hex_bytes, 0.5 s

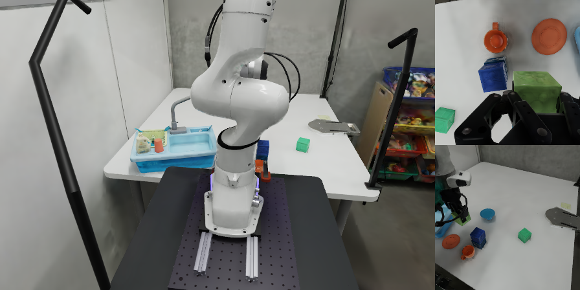R 141 538 1096, 0 100 -2, -96 1 29, 46. Camera 725, 0 50 87, 100 0 0

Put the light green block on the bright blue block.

7E364A8EE7FB7FF6F5F1B
